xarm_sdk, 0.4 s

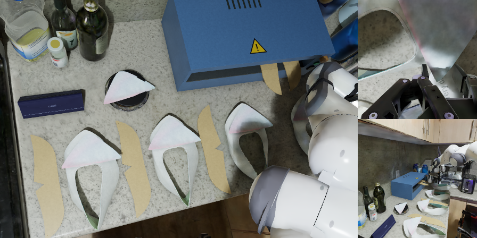R 587 -532 60, -2 -25 -97, 96 -26 5, 39. Camera 301 203 953, 27 -23 -94, -6 -97 22
arm.set_servo_cartesian([586.9, -532.1, 60.1, 176.9, 14.1, 73.9])
arm.set_gripper_position(376)

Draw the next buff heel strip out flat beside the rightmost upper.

arm.set_servo_cartesian([585.3, -530.8, 61.0, 177.4, 13.9, 74.0])
arm.set_gripper_position(462)
